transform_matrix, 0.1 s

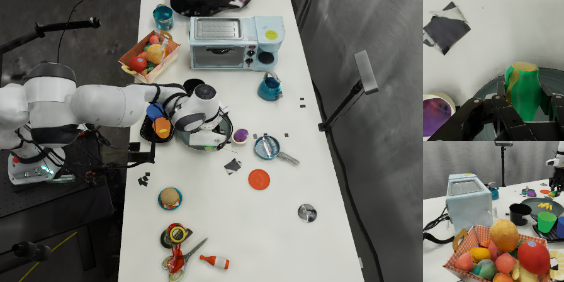R 652 -178 91, 2 -3 -100, -90 43 -3, 42. Camera 447 -711 1207, 17 42 -89, 93 -36 1
matrix: -0.434 -0.901 0.021 0.652 -0.901 0.433 -0.034 -0.178 0.021 -0.033 -0.999 0.091; gripper: 0.042

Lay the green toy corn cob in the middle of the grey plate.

matrix: -0.449 -0.894 0.008 0.658 -0.893 0.449 -0.024 -0.134 0.018 -0.018 -1.000 0.100; gripper: 0.002
